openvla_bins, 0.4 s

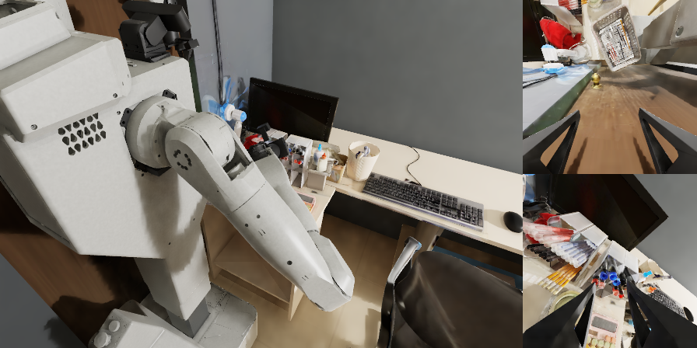R 79 -98 1116, 42 -20 89, 83 -32 -46, 47. L -305 -382 1038, 2 80 60, -49 53 -69, 89. Camera 832, 0 -78 -62

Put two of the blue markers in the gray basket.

133 125 139 127 130 129 137 128 128 128 128 128 128 253
